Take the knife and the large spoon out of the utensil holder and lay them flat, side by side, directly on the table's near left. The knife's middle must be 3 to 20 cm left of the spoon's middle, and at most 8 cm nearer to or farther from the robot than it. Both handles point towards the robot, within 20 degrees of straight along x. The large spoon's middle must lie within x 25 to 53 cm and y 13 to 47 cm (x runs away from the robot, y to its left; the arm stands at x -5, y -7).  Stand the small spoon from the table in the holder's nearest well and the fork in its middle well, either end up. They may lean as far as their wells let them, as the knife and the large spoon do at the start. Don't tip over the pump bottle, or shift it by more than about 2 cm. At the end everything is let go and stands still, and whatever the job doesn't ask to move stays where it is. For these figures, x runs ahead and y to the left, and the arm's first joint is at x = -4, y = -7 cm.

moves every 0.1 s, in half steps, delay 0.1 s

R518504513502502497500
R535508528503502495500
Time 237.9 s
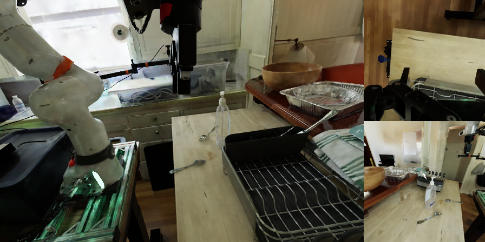C526 R495528333488596473483524595084e387454380

R559514546506504490500
R578516560510506487500
R589518566510506487500
R591516566510508487500
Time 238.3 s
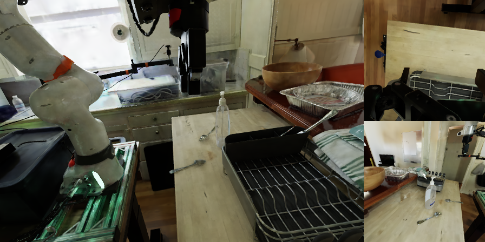C526 R503531340492597476485522596084e391453379

R593514567510508487500
R593512567511508486500
R574506551509506489500
R574506551509506489500
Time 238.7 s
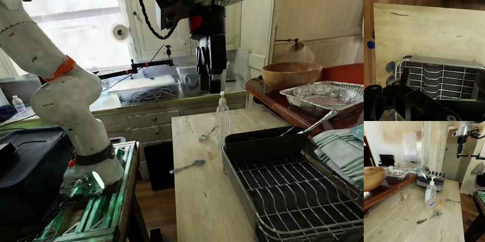C526 R514533349497598481488519597084e397452379

R578508553510508487500
R584510562511508486500
R570508551509506489500
R572510552509506489500
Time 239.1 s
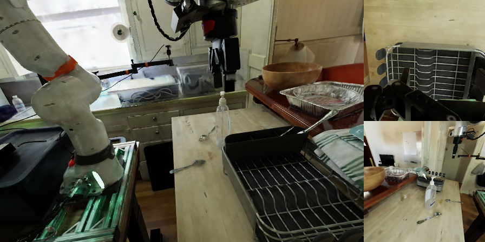C526 R523535356502599484491516598084e403451379

R577510555509508489500
R586512563510508487500
R572510552509506489500
R573514553509506489500
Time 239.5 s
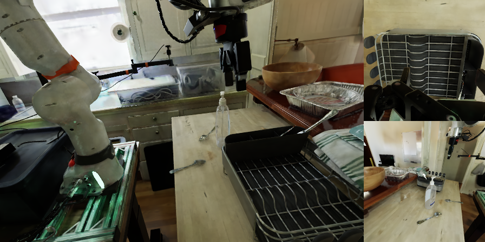C526 R532537363507599488494513599084e409450379

R577516555509508489500
R584518562510508487500
R572514552509506489500
R573518553509506489500
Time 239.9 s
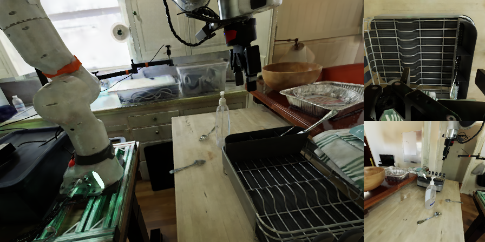C526 R541540370512599491497510599084e415450380

R576520552512506488500
R584524559513508487500
R569520548511506490500
R573524550509506489500
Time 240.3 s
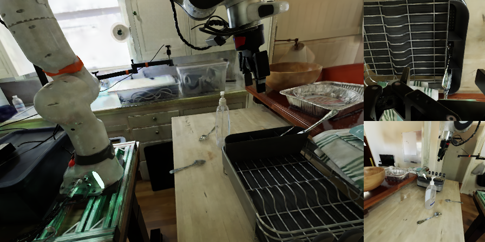C526 R550544377517598494499506600084e422451381

R574526551509506489500
R576528552509508489500
R569526548508506491500
R562524541507506492500
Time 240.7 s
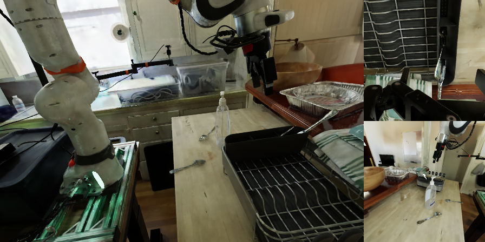C526 R559548383521598497501503600084e429452382

R554520534506504494500
R545516529505504496500
R540510526505502496500
R535508523505502496500
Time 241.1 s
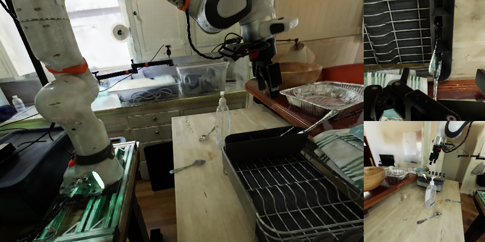C526 R564552386522597497502502600084e435453383

R532506521505502496500
R530506520504504498500
R527506521504504498500
R527504521
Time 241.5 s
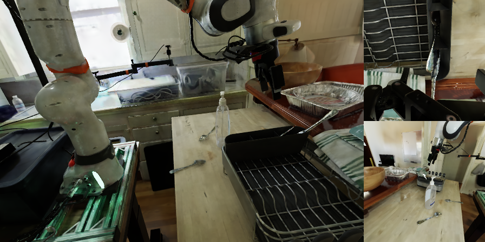C526 R566554388523597498503502600084e438454383

R524502519
R520500514
R516498512
R514496511
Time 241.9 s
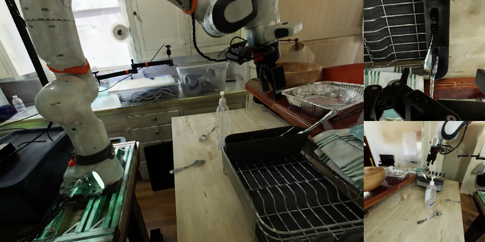C526 R568554389523597498503502600084e439455384

R513496510
R511496509
R508498507
R505500503
